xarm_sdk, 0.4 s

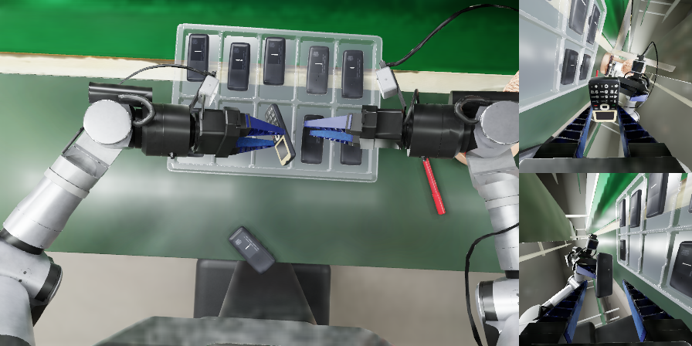R 339 -84 175, 11 96 -27, -6 -27 -96, 67. L 322 -19 163, 8 -95 -30, 32 -27 91, 47. Camera 218 5 854, 5 0 -100, 5 -100 0
right.set_servo_cartesian([339.1, -83.9, 175.1, -105.9, 1.5, -6.8])
right.set_gripper_position(554)
left.set_servo_cartesian([321.6, -19.0, 163.4, 108.5, 16.2, 10.2])
left.set_gripper_position(384)

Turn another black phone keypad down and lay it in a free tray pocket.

right.set_servo_cartesian([350.6, -87.3, 188.0, -93.2, 7.9, -5.4])
right.set_gripper_position(561)
left.set_servo_cartesian([332.2, -2.1, 181.8, 94.3, 10.4, 7.3])
left.set_gripper_position(243)
